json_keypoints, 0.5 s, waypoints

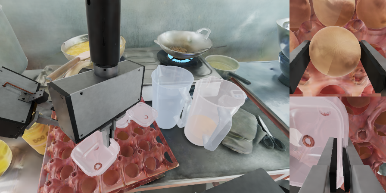R 317 -2 186, -11 14 -98, 57 -80 -18, 4. L 441 113 159, 3 -65 -76, -100 -5 0, 41. Base. Head -18 42. Camera 138 -25 462, 71 -23 -66, -30 -95 1
{"right": {"points": [329.6, -19.3, 304.1, 309.9, 7.4, 188.2, 323.5, -11.6, 183.9]}, "left": {"points": [437.4, 190.1, 250.3, 410.5, 111.0, 158.9, 471.5, 114.0, 158.8]}, "base": [0.0, 0.0, 0.000], "head": [-0.313, 0.732]}

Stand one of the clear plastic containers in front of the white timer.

{"right": {"points": [330.0, -19.6, 315.7, 310.8, 5.0, 199.4, 322.2, -11.0, 195.9]}, "left": {"points": [439.1, 239.3, 320.3, 412.9, 161.0, 228.6, 470.1, 163.7, 227.8]}, "head": [-0.311, 0.731]}
